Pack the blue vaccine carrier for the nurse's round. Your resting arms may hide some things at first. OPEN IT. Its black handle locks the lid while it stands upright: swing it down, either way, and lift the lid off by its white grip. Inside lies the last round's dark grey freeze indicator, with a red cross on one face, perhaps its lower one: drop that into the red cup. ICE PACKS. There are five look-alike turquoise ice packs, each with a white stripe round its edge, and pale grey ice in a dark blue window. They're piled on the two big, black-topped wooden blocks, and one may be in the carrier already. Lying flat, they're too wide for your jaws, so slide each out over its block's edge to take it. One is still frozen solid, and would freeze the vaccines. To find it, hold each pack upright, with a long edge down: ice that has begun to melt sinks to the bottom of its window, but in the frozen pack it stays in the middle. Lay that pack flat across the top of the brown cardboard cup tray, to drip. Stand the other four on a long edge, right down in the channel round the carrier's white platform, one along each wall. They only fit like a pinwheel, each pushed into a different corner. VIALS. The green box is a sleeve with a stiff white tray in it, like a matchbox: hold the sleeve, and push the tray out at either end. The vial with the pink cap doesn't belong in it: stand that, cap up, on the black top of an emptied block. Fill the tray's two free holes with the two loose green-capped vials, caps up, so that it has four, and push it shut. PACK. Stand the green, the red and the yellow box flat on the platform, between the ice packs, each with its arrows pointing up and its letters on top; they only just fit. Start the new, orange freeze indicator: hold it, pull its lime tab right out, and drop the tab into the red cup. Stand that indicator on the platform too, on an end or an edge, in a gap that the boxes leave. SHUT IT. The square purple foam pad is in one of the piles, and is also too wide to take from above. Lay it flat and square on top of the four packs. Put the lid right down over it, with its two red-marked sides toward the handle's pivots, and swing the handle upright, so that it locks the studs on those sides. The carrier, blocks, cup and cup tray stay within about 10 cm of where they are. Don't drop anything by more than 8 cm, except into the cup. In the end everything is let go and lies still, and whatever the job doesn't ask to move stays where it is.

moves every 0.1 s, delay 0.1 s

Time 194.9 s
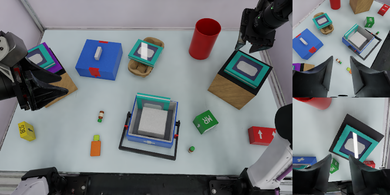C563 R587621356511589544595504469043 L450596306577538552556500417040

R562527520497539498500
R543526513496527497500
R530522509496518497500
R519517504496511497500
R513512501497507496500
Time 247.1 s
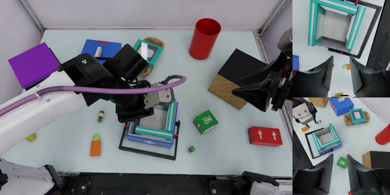C563 R553596303425538554558500581034 L490632302545589508514502401038

L417478550503452501500
L418484553502451501500
L418485557503451500500
L418482558505451499500
L417482558505450499500
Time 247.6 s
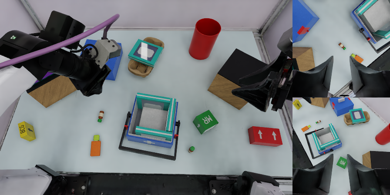C563 R553596303425538554558500581034 L459624322534587536567504426038

L416486558505450499500
L415490559504449499500
L414493558504449499500
L412494557505448499500
L412497554505448499500
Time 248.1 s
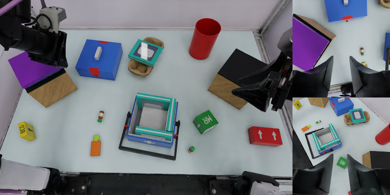C563 R553596303425538554558500581034 L427620342509585551597503477038

L411500550504447499500
L413504549504448499500
L414508548504449499500
L425512539502455500500
L435513532501461500500
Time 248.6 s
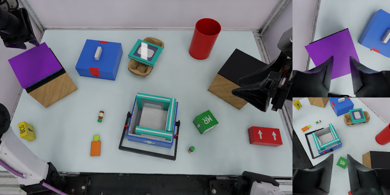C563 R553596303425538554558500581034 L393622365479583551592500538038

L454512521500472501500
L468509514500480501500
L480506504500487502500
L486502500500490502500
L488501498500492503500
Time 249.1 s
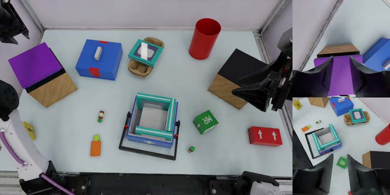C563 R553596303425538554558500581034 L384626372471583547584498555038

L488501498499493503500
L488501498499493503500
L488501498499493503500
L489501499500494503500
L492502500500496502500
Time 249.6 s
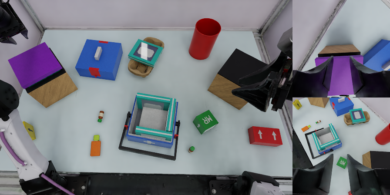C563 R553596303425538554558500581034 L382626371468583546581499558038

L496502501
L499502502
L500502502
L501501502
L501499502
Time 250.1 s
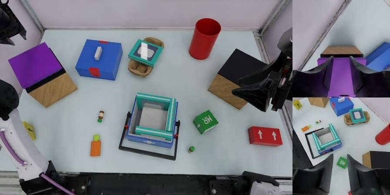C563 R553596303425538554558500581034 L381626371466583544579500561038

L501499502
hold
hold
hold
hold
hold
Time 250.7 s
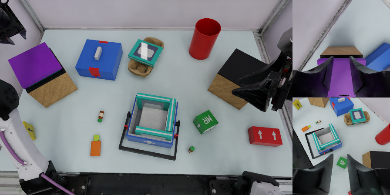C563 R553596303425538554558500581034 L380626371465582545579500561038

L500504504502501501500
L498509508504500501500
L499517507504500501500
L500512505506500502500
L505500497507500502500
L510489491508500503500
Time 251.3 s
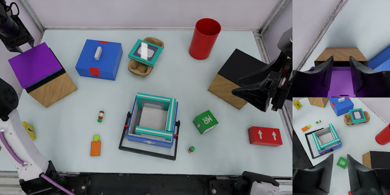C563 R553596303425538554558500581034 L380640371467585541579502561038

L513481487507500502500
L515481484504501501500
L511483489503500501500
L509487494
L507488496
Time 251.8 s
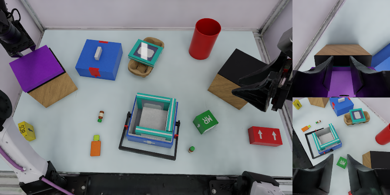C563 R553596303425538554558500581034 L383640367466584543579501561038

L506489496
L506488496
L506488496
L505488496
L503490497
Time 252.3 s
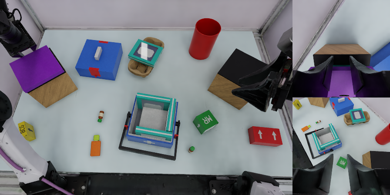C563 R553596303425538554558500581034 L384639367466583544579500561038

L500494497
L499500497
L499503498
L499503499
L499503500
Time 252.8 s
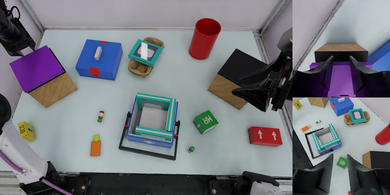C563 R553596303425538554558500581034 L384636366466583545579500561038

L499502501
L499502501
L499502501
L499502501
L500502501
L500502501
L499490500498502501500
L496478498496502501500
L500454502499510508500
L505440506502517516500
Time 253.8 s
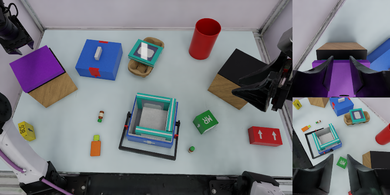C563 R553596303425538554558500581034 L384631366465582545580500561038

L522447502502531530500
L536453500503542541500
L546457488504548549500
L545450484510549554500
L538452476514546557500
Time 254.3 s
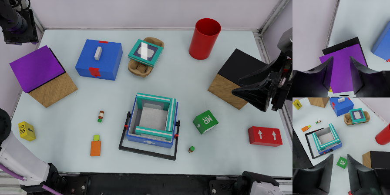C563 R553596303425538554558500581034 L397620363463571560593530523038

L535460471516542560500
L531474460516537562500
L530483453517534563500
L527496445519529561500
L523504440522525558500
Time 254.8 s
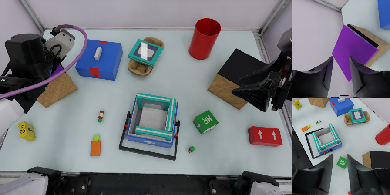C563 R553596303425538554558500581034 L414621339470537588548585481038

L512516461519518542500
L502524483515512528500
L495517504509504515500
L494518510504502508500
L499503509504502503500
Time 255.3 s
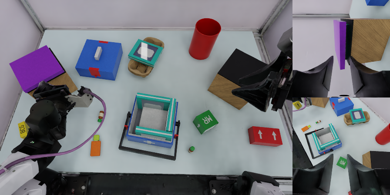C563 R553596303425538554558500581034 L416636327475520595512598482038

L501491507507503500500
L503488505507503499500
L503492504505503500500
L503495503503503500500
L503496503503503500500
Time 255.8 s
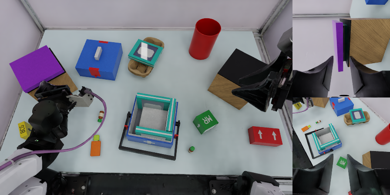C563 R553596303425538554558500581034 L415637328475518595511598485038

L502498502502503500500
L501499502
hold
hold
hold
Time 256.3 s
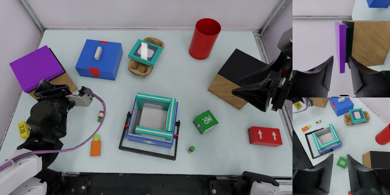C563 R553596303425538554558500581034 L416635329478515596511599487038

L500502500
L500502499
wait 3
L498496506501500500500
L497491512503502500500
L494491516504502500500
L492488518505502500500
L493485519506502500500
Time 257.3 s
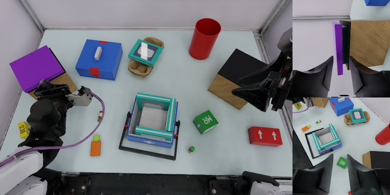C563 R553596303425538554558500581034 L413638331477518596510598484038

L493484520506502500500
L493488517505501500500
L493494514503501500500
L497493510
L499490508503501499500
